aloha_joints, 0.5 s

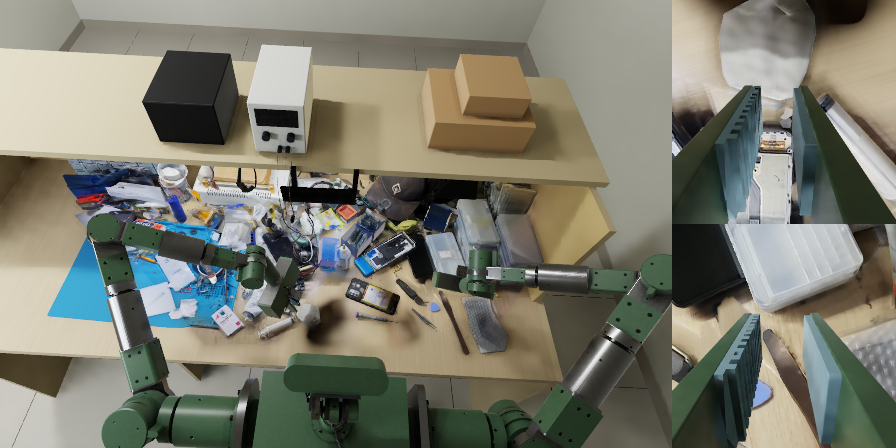R joints 38 59 -42 -119 79 57 97, 437 -352 100, 46 -7 -88, -18 -98 -1, 21. L joints -28 68 29 -121 -112 46 22, 356 126 59, -7 -29 -95, -96 28 -1, 16. Camera -108 11 1195, 56 0 -83, 4 -100 3
[-0.497, 1.186, 0.499, -2.110, -1.959, 0.811, 0.378, 0.18, 0.656, 1.036, -0.740, -2.068, 1.377, 1.003, 1.702, 0.25]

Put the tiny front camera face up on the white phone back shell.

[-0.423, 1.199, 0.472, -2.042, -2.000, 0.895, 0.638, 0.17, 0.656, 1.036, -0.740, -2.068, 1.377, 1.003, 1.702, 0.23]
